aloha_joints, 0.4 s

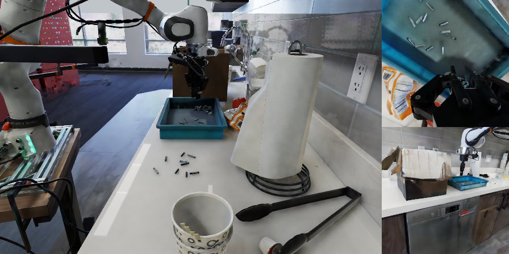R joints -7 23 7 -101 -2 125 -22, 654 -6 103, 0 2 -100, -38 93 2, 26. Camera 383 -968 380, 23 89 -39, 97 -25 0
[-0.117, 0.408, 0.114, -1.759, -0.029, 2.183, -0.392, 0.30]

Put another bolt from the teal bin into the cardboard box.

[-0.152, 0.472, 0.099, -1.792, -0.040, 2.275, -0.460, 0.29]
